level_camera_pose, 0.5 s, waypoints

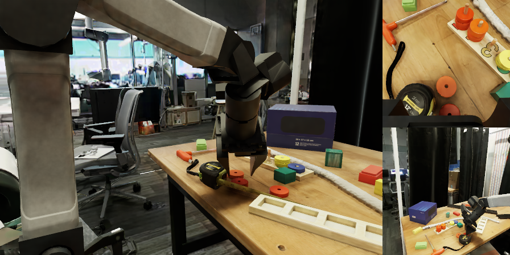R 98 198 495, 9 77 64, 99 -3 -10, 43. Camera 234, 0 20 98, 100 2 0
R524550374509577564599497490043

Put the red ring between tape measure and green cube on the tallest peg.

R525555374505579562600501491043
